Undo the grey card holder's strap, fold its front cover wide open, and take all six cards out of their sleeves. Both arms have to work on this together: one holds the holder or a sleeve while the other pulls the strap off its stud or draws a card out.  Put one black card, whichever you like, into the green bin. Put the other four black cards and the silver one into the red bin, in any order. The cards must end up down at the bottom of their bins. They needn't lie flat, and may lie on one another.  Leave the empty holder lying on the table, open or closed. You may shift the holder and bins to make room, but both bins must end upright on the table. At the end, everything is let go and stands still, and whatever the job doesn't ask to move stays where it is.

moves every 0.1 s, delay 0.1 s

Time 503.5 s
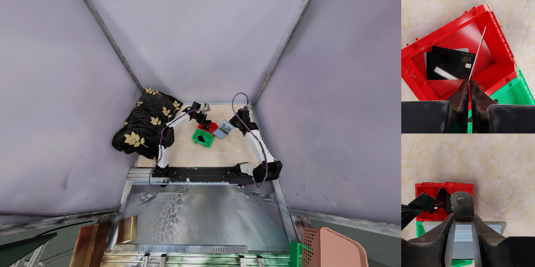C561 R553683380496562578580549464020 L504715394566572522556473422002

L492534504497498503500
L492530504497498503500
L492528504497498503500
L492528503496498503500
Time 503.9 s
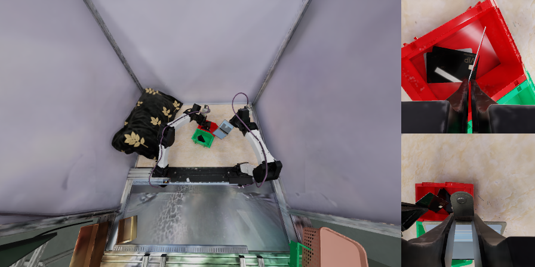C561 R553683380496562578580549464020 L504719394566572523556473422002

L492529502496498503500
L491530502495497504500
L491529501495498504500
L491525501495498504500
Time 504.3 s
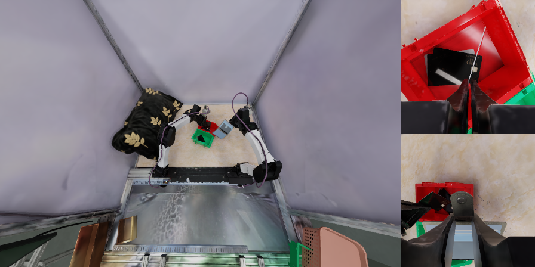C561 R553683380496562578580549464020 L504722395566571523556474422002

L491523501495498503500
L491521500495497503500
L491520500495497503500
L490520499495497504500
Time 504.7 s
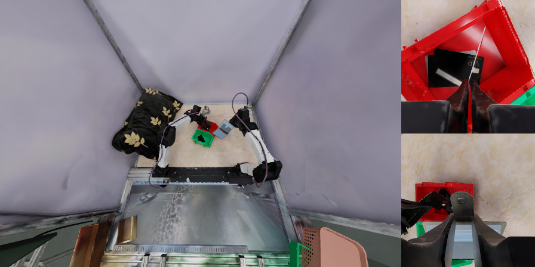C561 R553683380496562578580549464020 L504723395566571523556474421002

L491519500495497504500
L491518499495498503500
L493514498496498503500
L495508497497499502500
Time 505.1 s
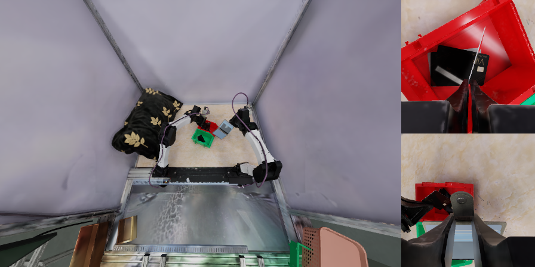C561 R553683380496562578580549464020 L502727395564573522558473423002

L499501497
L500499497
L500499497
L500499497
L500499497
L500499498
L500499498
L500499498
L500499498
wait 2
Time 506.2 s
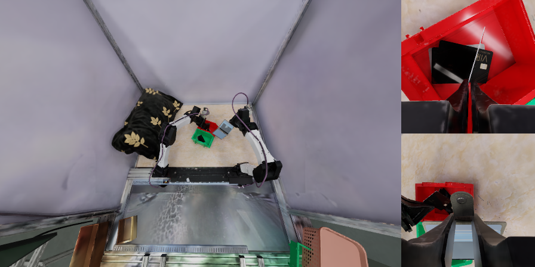C561 R553683380496562578580549464020 L501728395563574522558473424002

hold
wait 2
L500498500500500500514
L500498500500500500514
L501497502501500499511
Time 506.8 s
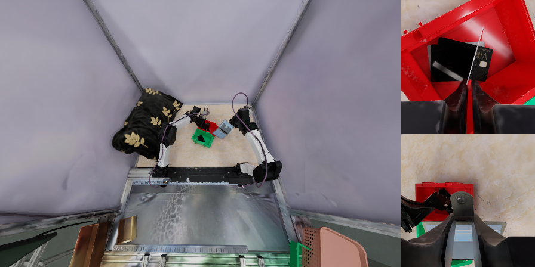C561 R553683380496562578580549464020 L501729394562576520559471425014

L503496505
L503496504
L503496504
L503496504
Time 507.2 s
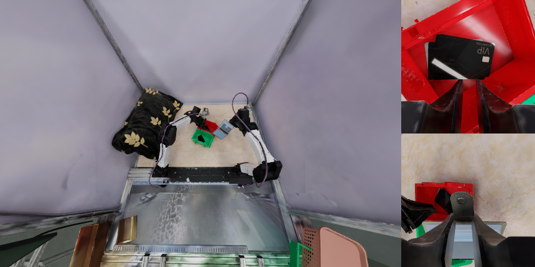C561 R553683380496562578580549464020 L501729394562576520559471425014

L503496504
L503472504
L503449503
L502430493
L500421480
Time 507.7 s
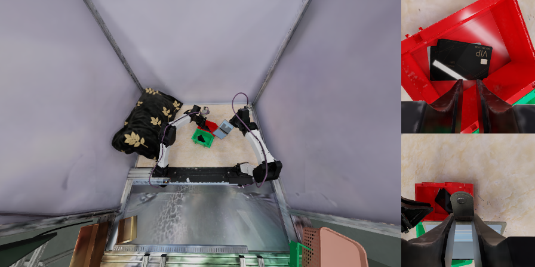C561 R553683380496562578580549464020 L502720396564574522559473424015

L497427463498499499500
L499434455496498498500
L505451456494494494500
L508466460492490490500
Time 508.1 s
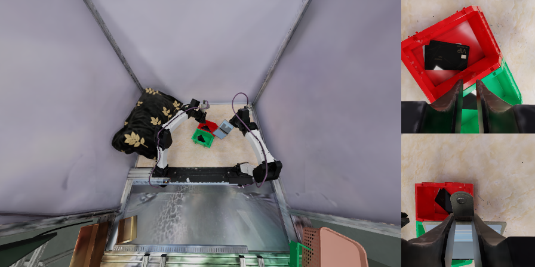C561 R553683380496562578580549464020 L503698388566570525558472424015

L510481466490486485500
L514487474491483482500
L520484480493481478500
L524478484495481475500
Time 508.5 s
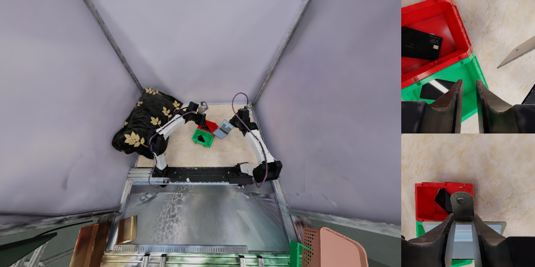C561 R553683380496562578580549464020 L504696377571565527564457436015

L526472486496480474500
L526469488497480473500
L525469489497480473500
L524471488497479473500
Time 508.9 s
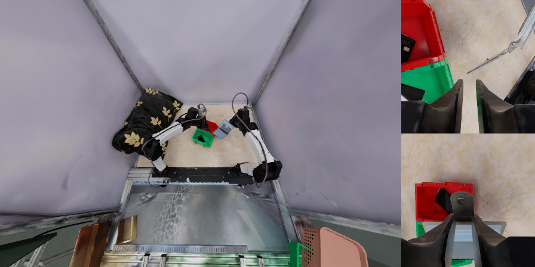C561 R553683380496562578580549464020 L510691370577552537563441450015

L522472488496479473500
L522471489496479473500
L521472490497479473500
L521473491497479474500
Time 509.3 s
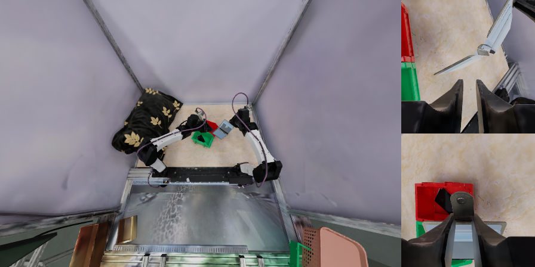C561 R553683380496562578580549464020 L517687363579538548557426464015

L524483492498481477500
L527491494498484481500
L529501497500488486500
L529512501500491491500
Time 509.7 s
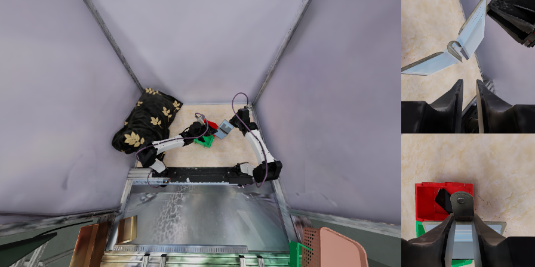C561 R553683380496562578580549464020 L525683358579525557547416472015

L526523502500493495500
L517520503500494497500
L514514504501496497500
L512510506501496497500
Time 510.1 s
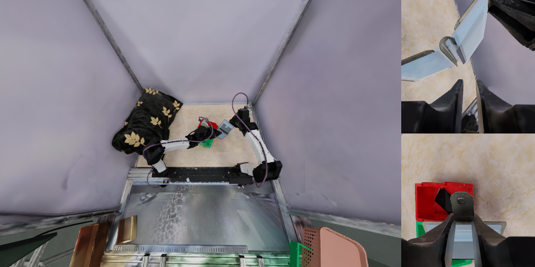C561 R553683380496562578580549464020 L532689357577524560546415475015

L513512506501497498500
L513514504
L511507503
L509500506502499497500
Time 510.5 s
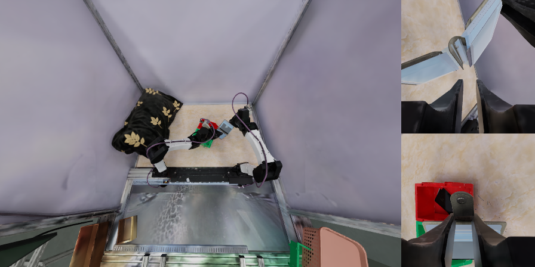C561 R553683380496562578580549464020 L534694358576525560547415476015

L509497508502499497500
L509497510502499497500
L509498511501499497500
L508498511
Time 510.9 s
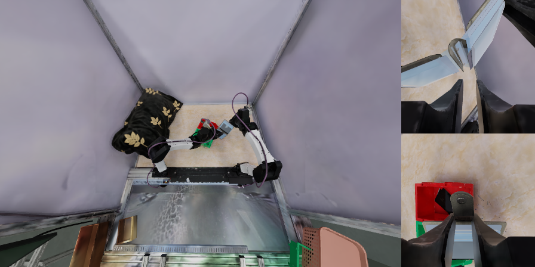C561 R553683380496562578580549464020 L535694359576524561546415476015

L507498509
L505497508
L504497507
L504497507
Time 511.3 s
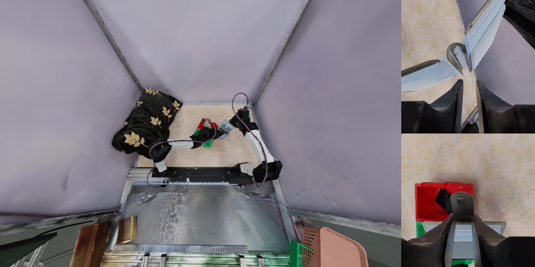C561 R553683380496562578580549464020 L536695360576524561546415476015

L504498506
L504498506
L503499505
L501499504
L501498502
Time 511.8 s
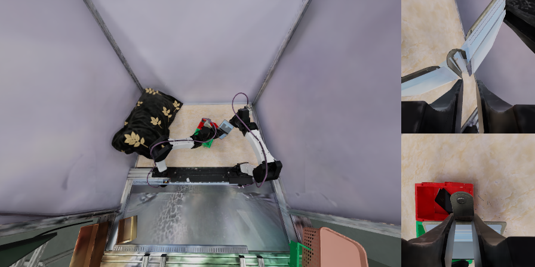C561 R553683380496562578580549464020 L537695361576522561545414476015

L500497500
L501499499
hold
hold
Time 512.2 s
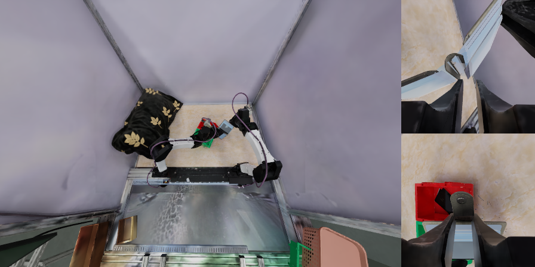C561 R553683380496562578580549464020 L537694361576521561544414475015

hold
L500502500
L500502502
L501502503
L501501504
L501501504
L500500503
L499501502
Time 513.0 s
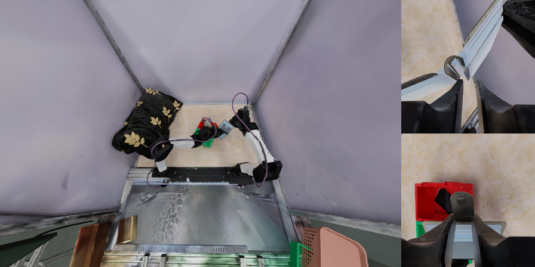C561 R553683380496562578580549464020 L538694362576521561544414475015

L499501502
L499501502
L499501502
hold
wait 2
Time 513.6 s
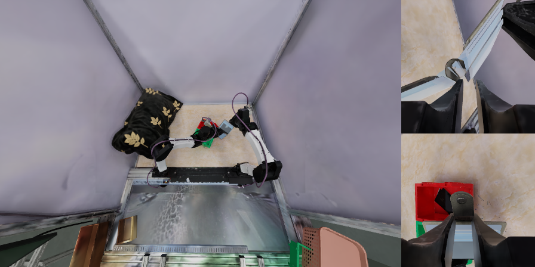C561 R553683380496562578580549464020 L538694362576521561544414475015

hold
L500501500
L501500501
L502499502
L502499502
L501500501
L501500499
hold
